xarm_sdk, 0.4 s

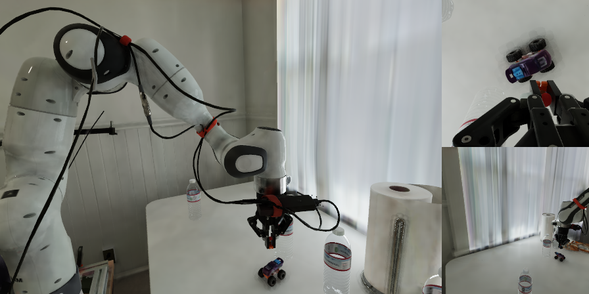R 557 -71 113, 0 0 -100, -96 27 0, 15. Camera 220 -557 523, 37 91 -19, 92 -38 -6
arm.set_servo_cartesian([557.2, -71.3, 113.3, 179.8, -0.2, -105.7])
arm.set_gripper_position(146)

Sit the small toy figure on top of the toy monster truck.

arm.set_servo_cartesian([561.4, -70.4, 108.3, 179.8, 0.1, -105.4])
arm.set_gripper_position(0)
